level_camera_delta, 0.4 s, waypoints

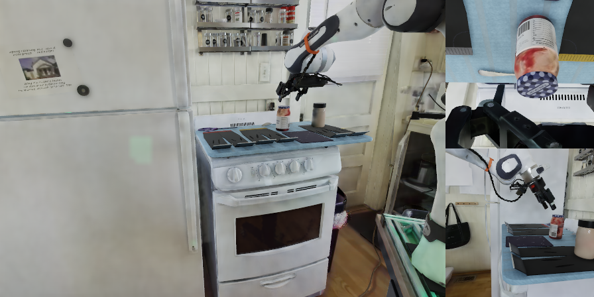R 319 108 1157, -13 82 55, -97 0 -23, 88. Camera 311, -1 28 96, 100 4 0

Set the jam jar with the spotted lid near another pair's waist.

R490568547500500500499
